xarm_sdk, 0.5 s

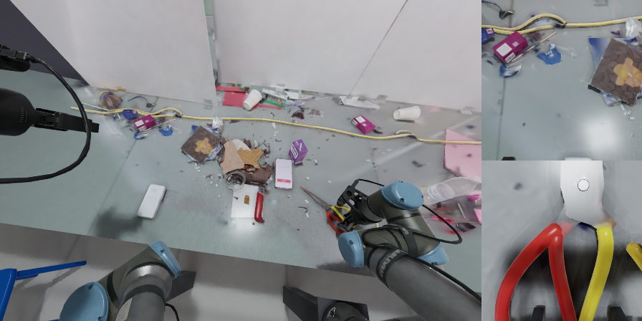R 345 -394 14, 0 0 -100, 79 -62 0, 46. L 374 407 439, 51 2 -86, -1 -100 -3, 88. Camera 150 0 764, 49 6 -87, 13 -99 0
right.set_servo_cartesian([344.8, -394.1, 14.4, -179.9, -0.2, 52.0])
right.set_gripper_position(445)
left.set_servo_cartesian([374.4, 406.6, 439.0, -178.2, -30.5, -1.7])
left.set_gripper_position(850)

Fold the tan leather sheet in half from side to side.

right.set_servo_cartesian([344.3, -394.0, 64.9, -179.8, -0.2, 52.0])
